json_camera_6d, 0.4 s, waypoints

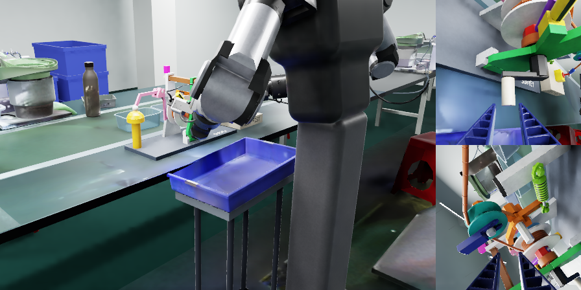R 37 -191 1508, -98 12 17, 9 97 -21, 23. L -49 -59 1312, -18 14 97, 42 -88 21, 29. Camera 473, 1 -94 -33
{"right": {"position": [0.037, -0.191, 1.508], "rotation": [0.189, 0.188, 0.964, 0.086, 0.975, -0.207], "gripper": 0.023}, "left": {"position": [-0.049, -0.059, 1.312], "rotation": [-0.887, -0.451, -0.101, 0.425, -0.882, 0.205], "gripper": 0.029}}

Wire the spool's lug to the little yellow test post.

{"right": {"position": [0.136, -0.215, 1.488], "rotation": [0.196, 0.190, 0.962, 0.079, 0.975, -0.209], "gripper": 0.023}, "left": {"position": [-0.049, -0.060, 1.312], "rotation": [-0.887, -0.451, -0.102, 0.425, -0.882, 0.203], "gripper": 0.030}}
